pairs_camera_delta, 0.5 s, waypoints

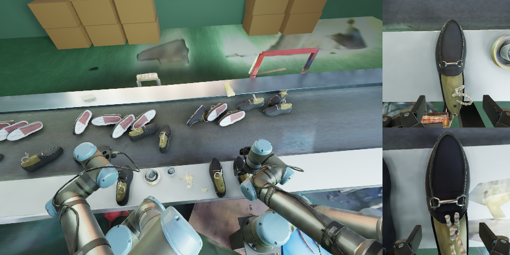R 313 281 934, 3 63 78, 100 -8 3, 88. L -403 288 859, 3 63 78, 100 -8 2, 87. Camera 978, -3 -63 -78

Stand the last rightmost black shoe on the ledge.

R: position x=-1 y=-22 z=-26 | L: position x=+0 y=+0 z=+0 rotation rx=+0.0 ry=+0.0 rz=-0.1
